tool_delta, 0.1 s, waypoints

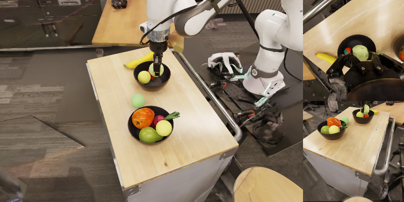R 31 637 733, 1 100 1, -13 1 -99, 54. Camera 728, 0 76 65, 100 0 0

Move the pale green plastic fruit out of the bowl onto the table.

R509493483503501502460
